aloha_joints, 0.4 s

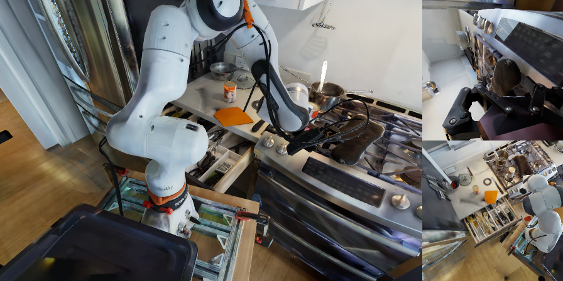R joints 3 35 -49 -124 -122 156 88, 390 -516 121, 10 -89 -45, 9 46 -88, 82. Camera -344 -251 706, 71 23 -67, 31 -95 0
[0.060, 0.613, -0.863, -2.172, -2.123, 2.723, 1.534, 0.94]

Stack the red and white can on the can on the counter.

[0.103, 0.414, -0.903, -2.210, -1.467, 2.841, 1.016, 1.00]
